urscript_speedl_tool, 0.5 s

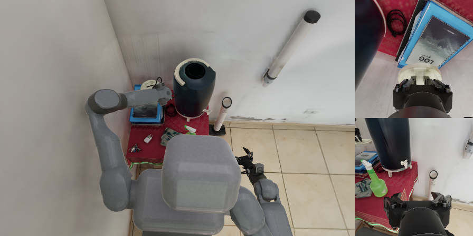R 345 1092 325, -19 58 79, 97 3 22, 89. L -170 1073 723, -28 78 56, -90 -1 -43, 22. Camera 1305, 0 90 44, 100 0 0

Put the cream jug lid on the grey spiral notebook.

speedl(in_tool([0.000, 0.000, 0.000, 0.00, 0.00, 0.00]), a=5) # right
rq_move(0) # right
speedl(in_tool([0.064, 0.044, 0.096, -0.11, 0.00, -0.13]), a=5) # left
rq_move(255) # left
